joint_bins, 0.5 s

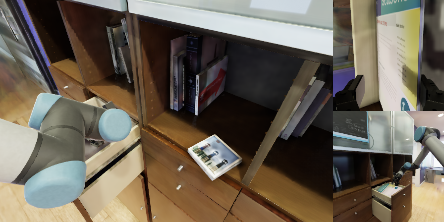R joints -210 -46 95 -104 -45 -45, 615 0 -24, 1 82 -58, -1 -58 -82, 55. Camera 458 -510 430, 59 49 -64, 64 -77 0

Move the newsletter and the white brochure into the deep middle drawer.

127 128 128 126 126 129 76
